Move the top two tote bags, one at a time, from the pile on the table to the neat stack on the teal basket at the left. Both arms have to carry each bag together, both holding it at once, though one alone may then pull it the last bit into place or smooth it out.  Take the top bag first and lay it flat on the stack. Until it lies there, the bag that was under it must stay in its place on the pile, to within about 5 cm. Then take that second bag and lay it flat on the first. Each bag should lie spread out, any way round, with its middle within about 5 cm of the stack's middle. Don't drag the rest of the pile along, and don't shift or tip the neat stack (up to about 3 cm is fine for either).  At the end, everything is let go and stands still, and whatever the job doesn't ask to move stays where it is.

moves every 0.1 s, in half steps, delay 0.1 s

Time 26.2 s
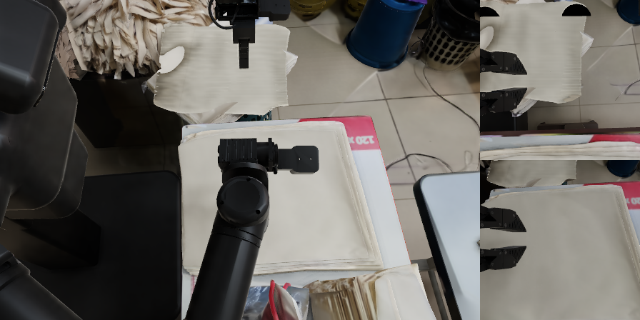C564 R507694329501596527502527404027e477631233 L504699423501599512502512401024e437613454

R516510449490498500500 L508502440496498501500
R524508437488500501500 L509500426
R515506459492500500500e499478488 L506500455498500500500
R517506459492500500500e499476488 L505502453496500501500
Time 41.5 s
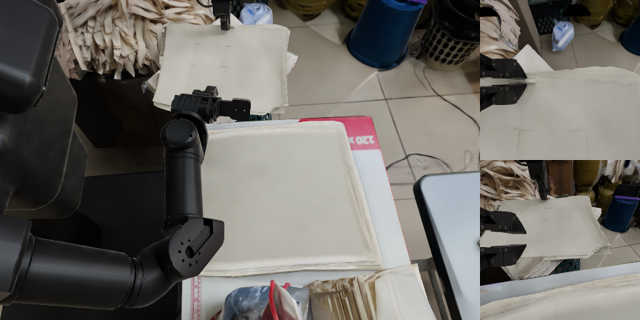C564 R482717405508572569492569428020e470661276 L488741505504594534490534407009e432623455

R501460485 L501500498498500500511
R502460483
R501464479 L502478493
R502466475 L502456489
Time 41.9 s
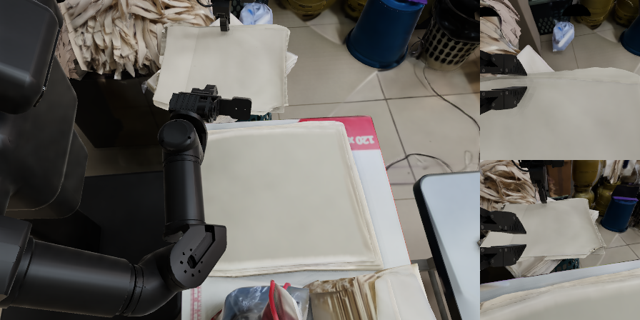C564 R482710401508572569492569428020e471659272 L487741505503594534490534406020e431622455

R501466469500498500506 L507438488500500498506
R502462465500500500507 L510428483500500498506
R504460466502500500505 L512426483499500496505
R500464467502498500506 L512430483499500496506
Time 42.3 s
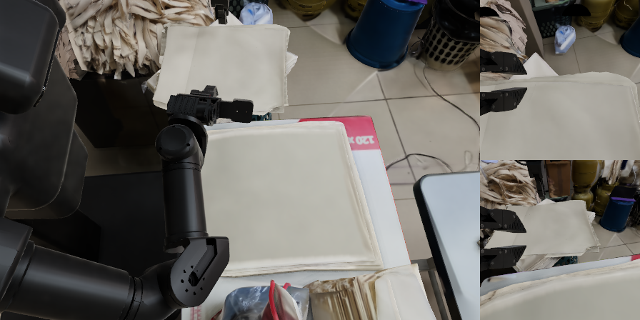C564 R483703395508572568491569428025e473658266 L487729503502594535490535407025e425618458

R501468469502500500505 L511438485500500498505
R500472475 L511448487
R500478482 L508458490
R501482485 L504468491
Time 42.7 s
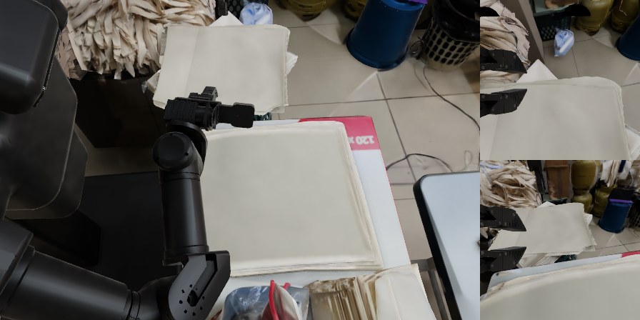C564 R483698389508572569491569429030e473656260 L487718501503594535490535407030e420616459

R499484488 L506472492
R500486490 L505476495
R500488492 L505480495
R501490494 L503484495
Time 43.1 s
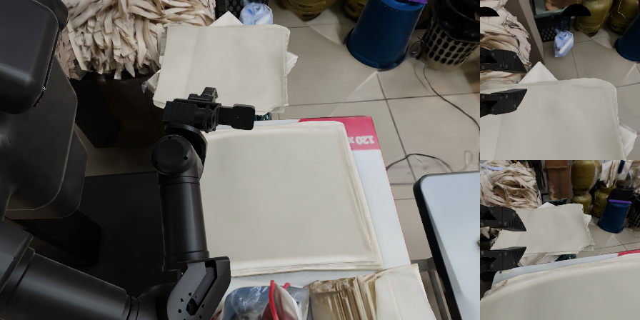C564 R483695386508572569491569429030e474655257 L488713500503594535490535407030e419615459

R499492494 L503486495
R499492494 L501486496
R499490494 L503484495
R499492496 L503488497
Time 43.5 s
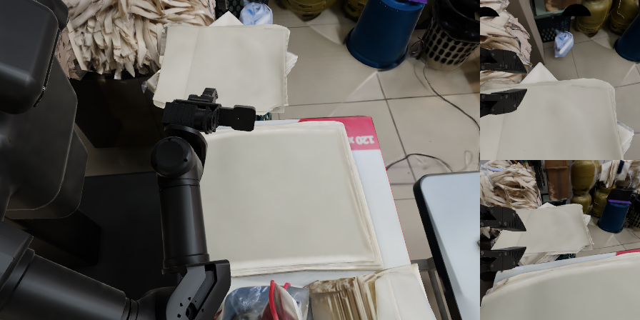C564 R484694385508572569491569429030e474655256 L488710499503594535490535407030e418615459

R498496500 L504494499
hold
hold
hold
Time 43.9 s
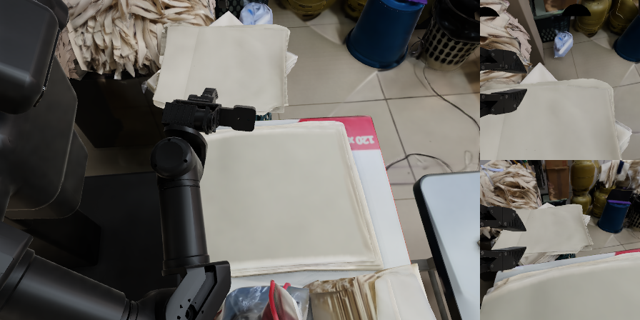C564 R484694384508572569491570429030e474655256 L488709499503594535490535407030e418615459

hold
hold
hold
hold
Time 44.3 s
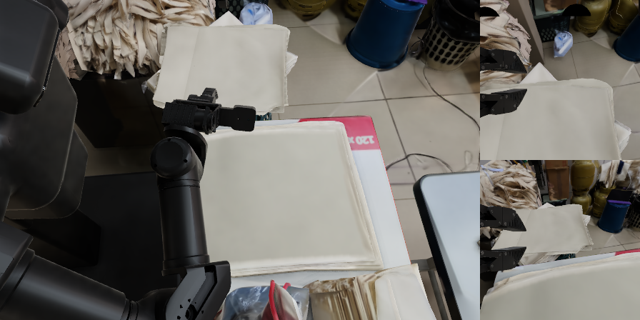C564 R484694384508572569491570429030e474655256 L488709499503594534490535407030e418615459

hold
hold
hold
hold
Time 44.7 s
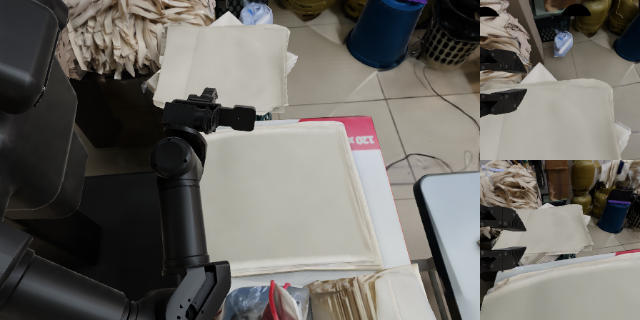C564 R484693384508572569491570429030e474655256 L488709499503594534490535407030e418615459

hold
hold
hold
